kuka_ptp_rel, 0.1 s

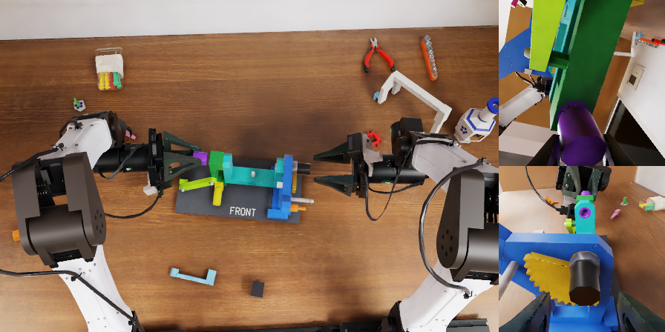R joints -7 111 60 -49 -80 -97, 322 -124 133, 11 98 -17, 99 -11 -4, 45. L joints 6 123 80 -70 81 -81, 360 124 134, 5 -99 -13, 95 8 -29, 29. Camera 33 35 906, 36 -2 -93, -4 -100 1

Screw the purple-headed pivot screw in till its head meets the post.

R: GRIP(45.5)
L: PTP_REL {A1 -0.05, A2 0.17, A3 0.27, A4 -0.47, A5 -0.28, A6 10.38}
L: GRIP(24.6)
